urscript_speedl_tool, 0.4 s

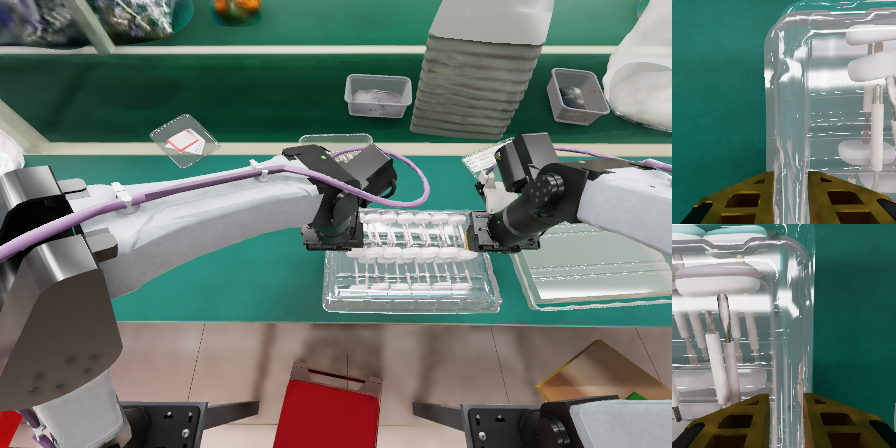R 273 506 243, -1 98 18, 100 1 -2, 12. L -8 501 248, 0 97 22, 100 0 -2, 12. Camera 560, 0 87 49, 100 0 0

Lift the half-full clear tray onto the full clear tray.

speedl(in_tool([-0.003, 0.002, -0.001, -0.01, -0.02, 0.00]), a=5) # right
rq_move(255) # right
speedl(in_tool([-0.001, 0.000, -0.002, 0.00, 0.00, -0.01]), a=5) # left
rq_move(255) # left
